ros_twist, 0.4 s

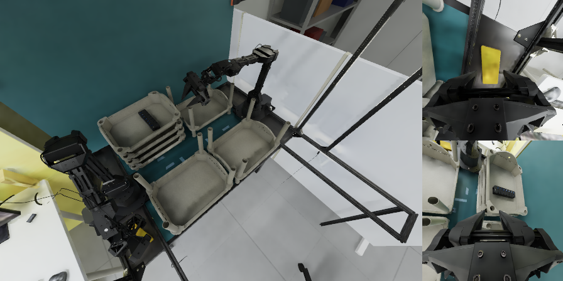R 75 0 344, 30 69 -66, 89 5 46, 36. L -207 508 44, -3 0 -100, -37 93 1, 73. Camera -451 275 867, 43 -36 -83, -63 -77 0

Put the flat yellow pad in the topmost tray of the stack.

right_twist: {linear: {x: 0.000, y: 0.000, z: 0.000}, angular: {x: 0.00, y: 0.00, z: 0.00}}
right_gripper: {position: 0.036}
left_twist: {linear: {x: 0.000, y: -0.001, z: 0.000}, angular: {x: 0.00, y: 0.00, z: 0.00}}
left_gripper: {position: 0.074}
